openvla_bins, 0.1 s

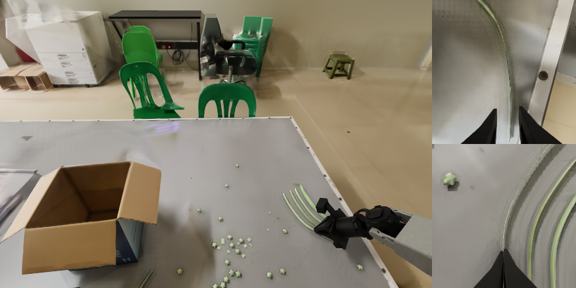R 343 291 718, -46 41 79, 62 -50 61, 0. L -332 425 506, 47 57 68, 33 60 -73, 21. Base. Camera 693, 1 -78 -63

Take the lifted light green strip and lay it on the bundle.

128 128 128 128 128 128 40 128 129 128 128 128 128 63 128 128 128
